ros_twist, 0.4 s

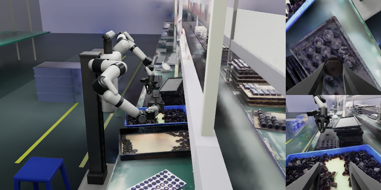R 323 -174 194, 2 100 0, 100 -2 0, 41. L 249 248 115, -10 -29 -95, -82 56 -9, 27. Camera 373 -1759 824, -8 94 -34, 100 9 0

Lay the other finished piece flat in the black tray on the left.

right_twist: {linear: {x: 0.000, y: 0.000, z: 0.000}, angular: {x: 0.00, y: 0.00, z: 0.00}}
right_gripper: {position: 0.042}
left_twist: {linear: {x: 0.015, y: 0.133, z: -0.046}, angular: {x: 0.36, y: -0.13, z: -0.14}}
left_gripper: {position: 0.020}
